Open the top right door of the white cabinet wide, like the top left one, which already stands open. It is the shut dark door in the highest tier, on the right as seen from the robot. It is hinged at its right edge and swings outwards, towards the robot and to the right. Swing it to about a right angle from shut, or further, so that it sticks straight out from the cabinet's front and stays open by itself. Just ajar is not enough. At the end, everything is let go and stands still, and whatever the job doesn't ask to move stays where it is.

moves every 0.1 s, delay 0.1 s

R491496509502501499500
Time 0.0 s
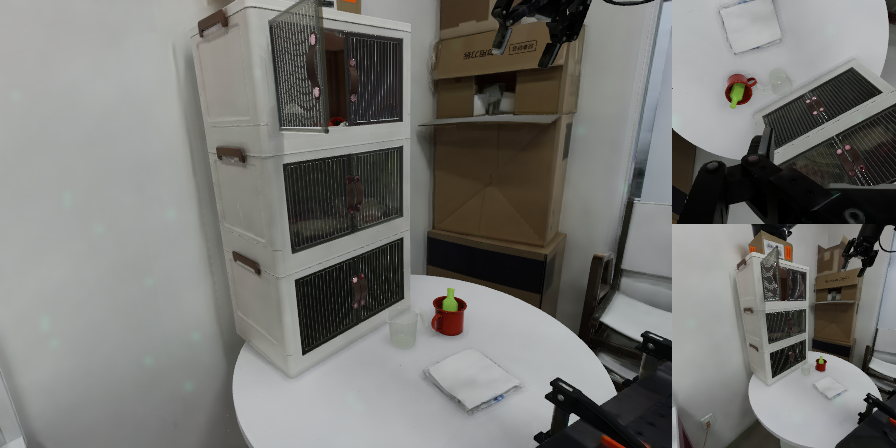C516 R576484401473595517406477475087e628422276

R481493518505501499500
R473491525506501498500
R474492525506502498500
R475490525506502498500
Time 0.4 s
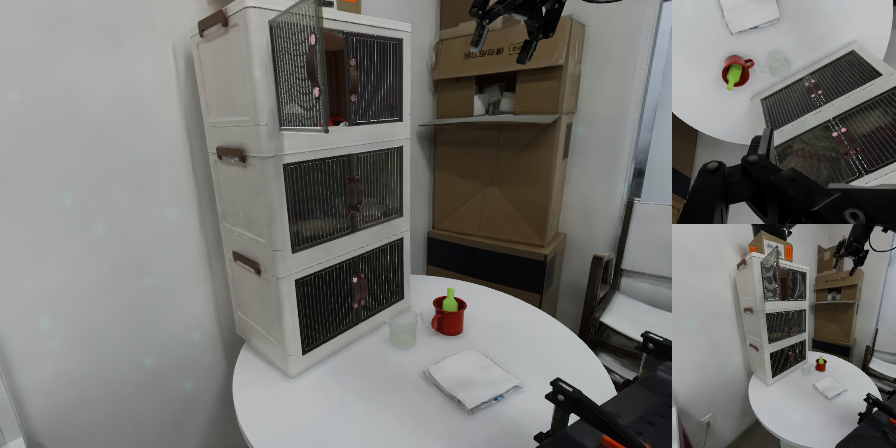C516 R569482409474594524405480475087e625420280

R474490524507502498500
R474491525507502498500
R475491525506501498500
R475490525506501498500
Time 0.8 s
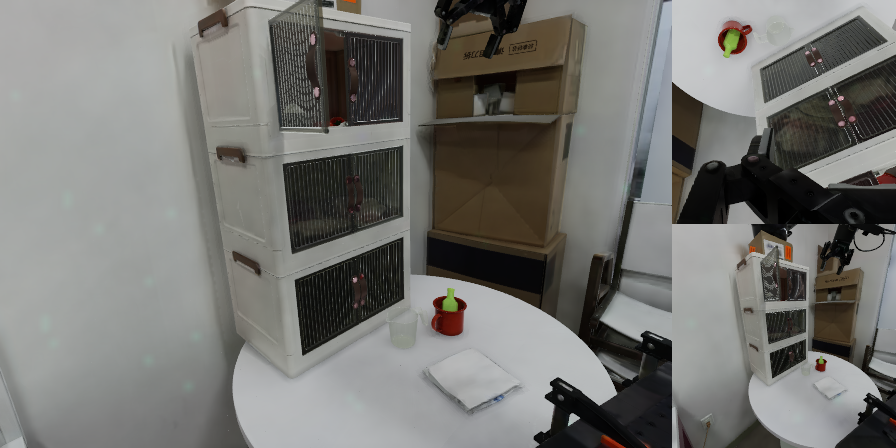C516 R558478418477592533404485476087e620418287

R475490526506502498500
R475490525507502498500
R475491525506502498500
R475490525506502499500
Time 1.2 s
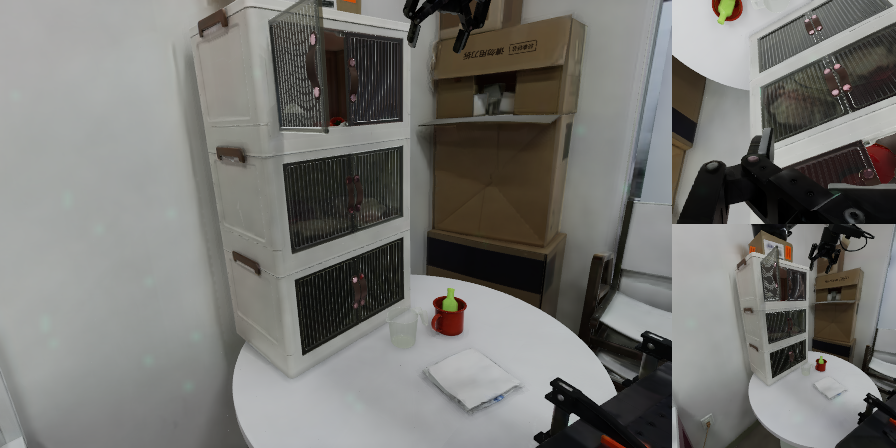C516 R546473430480588543403490477087e614416297

R475490526507502498500
R475490526507502498500
R475490525506502498500
R477491523506502499500
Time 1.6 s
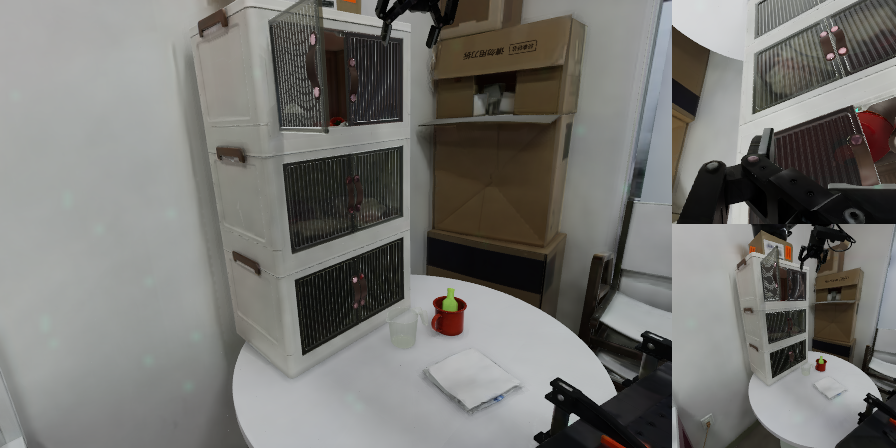C516 R536469440483584551403494478087e609416305

R485494516504501499500
R488496512503501499500
R489494511503501499500
R487494512503501499500
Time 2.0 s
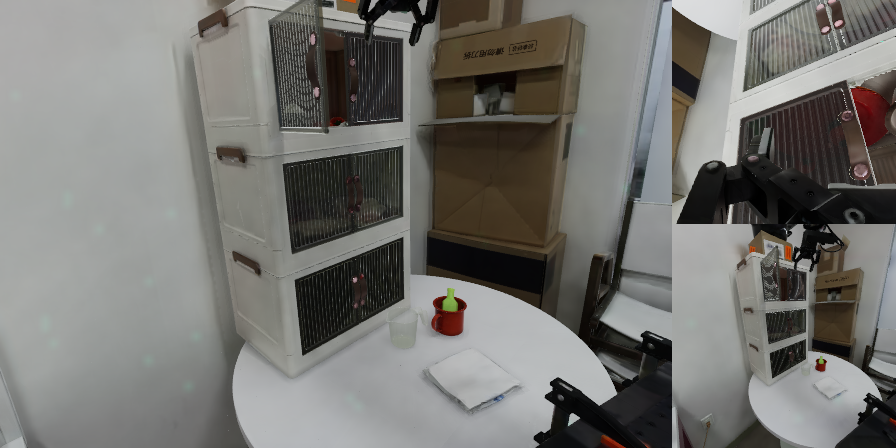C516 R530467446485582556402496479087e606416311

R490497510503501499500
R493496509
R494497506
R494498506501500500500
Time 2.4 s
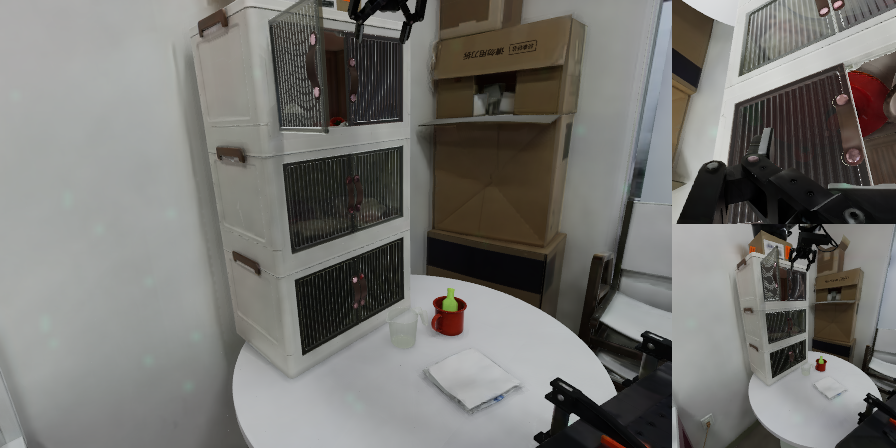C516 R526466449486580558402498480087e604417314

R495498506502500499500
R494498505
R494498505502501500500
R496498503
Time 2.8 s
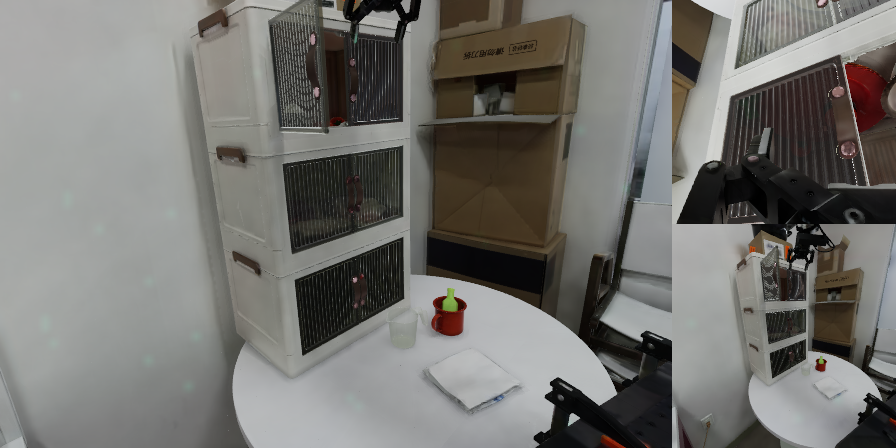C516 R525465451487579560402499480087e603417316

R498500502
hold
hold
hold
R493509510500500500463
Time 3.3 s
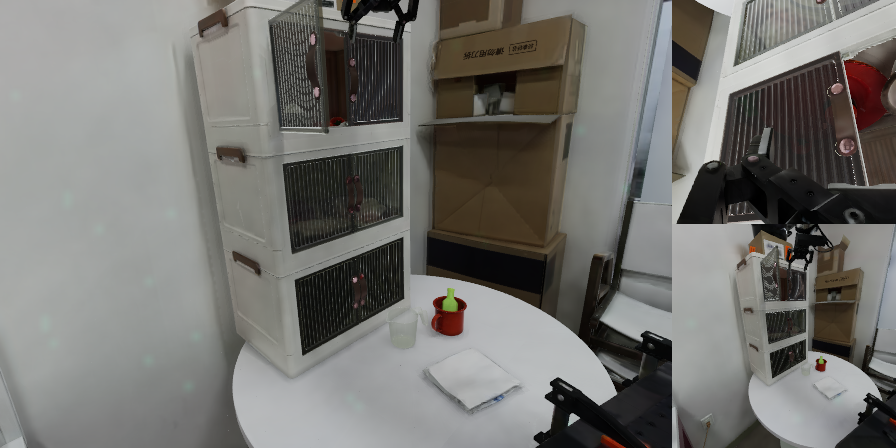C516 R524465451487579560402499480087e602418317

R487520518500500500463
R483526523500499500466
R486521520500499500475
R490513515500500500484
